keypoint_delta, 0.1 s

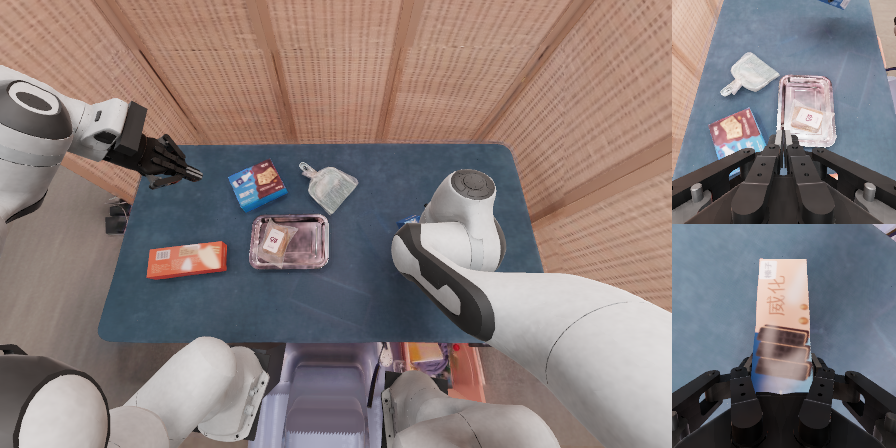R 230 721 194, 3 100 -6, -86 -1 -51, 48. L -327 536 317, 57 82 3, 5 0 -100, 1. Camera 861, 0 94 34, 100 0 0

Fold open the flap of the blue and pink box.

R452487489469498548472497528 L500500500500500504500500495
